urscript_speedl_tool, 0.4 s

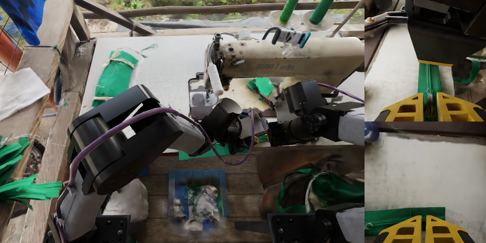R 287 551 237, -2 96 27, 100 -1 10, 0. L 224 546 232, 88 46 9, 11 -1 -99, 8. Camera 566, 0 88 47, 100 0 0

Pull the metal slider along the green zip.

speedl(in_tool([0.000, 0.000, 0.000, 0.00, -0.01, 0.00]), a=5) # right
rq_move(255) # right
speedl(in_tool([-0.001, 0.002, 0.000, -0.01, 0.00, -0.03]), a=5) # left
rq_move(250) # left
